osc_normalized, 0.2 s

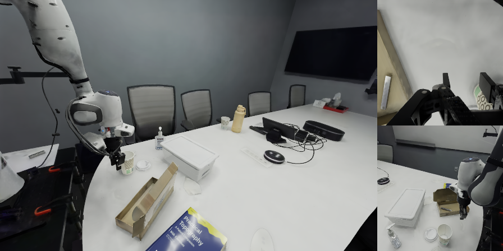R 368 24 154, -5 -1 -100, -36 93 0, 44. Camera 350 -624 648, 48 77 -42, 86 -50 6

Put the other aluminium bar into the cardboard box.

[-0.238, 0.186, 0.124, -0.020, 0.089, 0.034, -0.01]
